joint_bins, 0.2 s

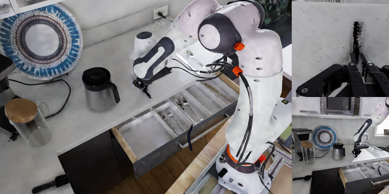R joints -12 24 8 -124 -7 148 12, 566 -37 15, 0 -1 -100, 20 98 -1, 11. Camera -39 558 936, 46 -46 -76, -71 -71 0

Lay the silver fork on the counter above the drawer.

129 128 128 128 128 129 129 10
